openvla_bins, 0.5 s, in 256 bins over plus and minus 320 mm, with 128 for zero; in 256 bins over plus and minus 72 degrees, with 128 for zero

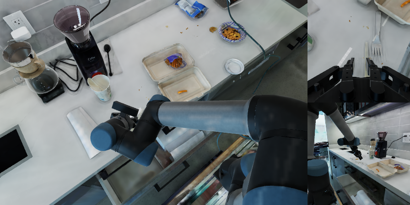R -96 65 847, 18 -13 98, 93 35 -13, 26. Camera 841, 0 -44 -90

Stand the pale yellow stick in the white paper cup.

130 130 128 129 129 126 80
